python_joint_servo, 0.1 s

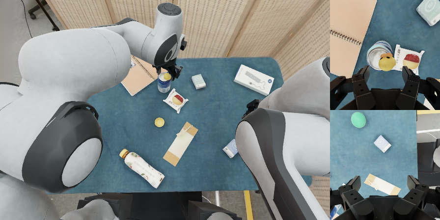R joints 0 -41 1 -154 0 113 46, 329 -244 308, 1 -1 -100, -100 0 -1, 85. L joints -8 27 -13 -103 7 127 -47, 609 31 156, -2 1 -100, -39 -92 0, 60. Camera 160 3 840, 38 2 -93, 10 -100 2
right.servo_j([0.005, -0.721, 0.017, -2.686, 0.005, 1.974, 0.800])
right.gripper.move(0.085)
left.servo_j([-0.146, 0.466, -0.221, -1.789, 0.131, 2.224, -0.814])
left.gripper.move(0.060)

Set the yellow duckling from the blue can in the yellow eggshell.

left.servo_j([-0.151, 0.494, -0.217, -1.772, 0.131, 2.248, -0.826])
